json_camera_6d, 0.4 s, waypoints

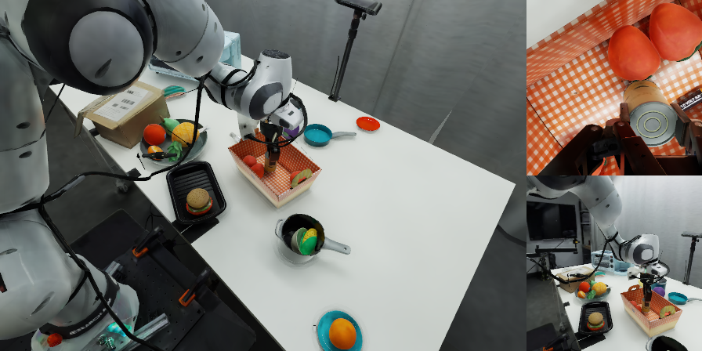R 26 -59 878, -1 67 74, -15 -74 66, 42. Camera 698, 0 -66 -75
{"arm": {"position": [0.026, -0.059, 0.878], "rotation": [-0.989, 0.105, -0.109, -0.151, -0.737, 0.659], "gripper": 0.042}}

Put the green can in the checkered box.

{"arm": {"position": [0.027, -0.054, 0.896], "rotation": [-0.986, 0.127, -0.107, -0.166, -0.744, 0.647], "gripper": 0.002}}
